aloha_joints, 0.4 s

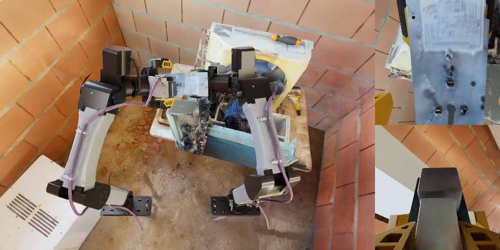R joints 10 88 103 -52 -62 103, 322 -26 410, 22 93 -28, -75 -2 -66, 32. L joints -16 84 109 -59 38 72, 313 29 420, 44 -78 -44, -73 -3 -68, 92. Camera -100 -20 916, 47 -1 -88, 0 -100 1
[-0.284, 1.468, 1.903, -1.036, 0.669, 1.264, 0.99, 0.175, 1.537, 1.801, -0.911, -1.084, 1.798, 0.34]

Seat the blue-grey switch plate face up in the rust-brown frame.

[-0.299, 1.491, 1.878, -1.014, 0.652, 1.254, 0.99, 0.175, 1.537, 1.801, -0.912, -1.084, 1.798, 0.00]
